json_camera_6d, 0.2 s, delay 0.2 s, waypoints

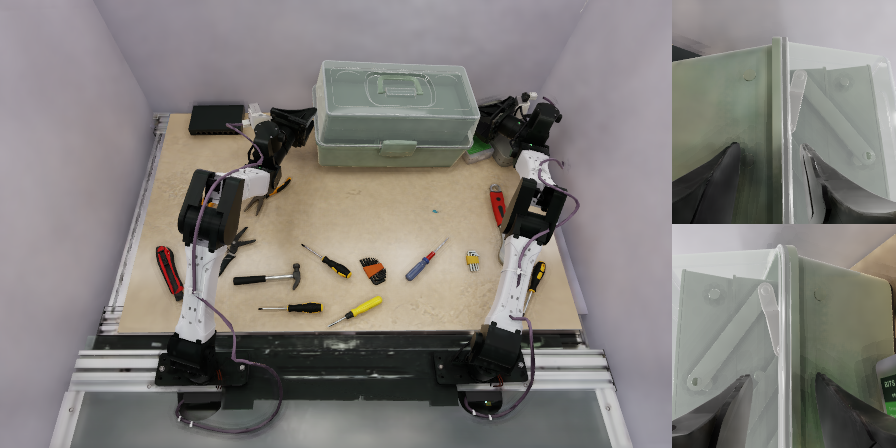R 378 -303 1149, -69 -59 42, 13 47 87, 45. L -70 -289 1104, 34 -79 51, 15 -49 -86, 45. Camera 972, 0 -48 -88
{"right": {"position": [0.378, -0.303, 1.149], "rotation": [0.716, -0.653, 0.246, 0.128, 0.470, 0.873], "gripper": 0.045}, "left": {"position": [-0.070, -0.289, 1.104], "rotation": [-0.928, -0.369, 0.047, 0.150, -0.488, -0.860], "gripper": 0.045}}

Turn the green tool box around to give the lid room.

{"right": {"position": [0.371, -0.301, 1.150], "rotation": [0.699, -0.670, 0.250, 0.133, 0.466, 0.875], "gripper": 0.046}, "left": {"position": [-0.066, -0.290, 1.098], "rotation": [-0.923, -0.380, 0.058, 0.142, -0.477, -0.867], "gripper": 0.046}}
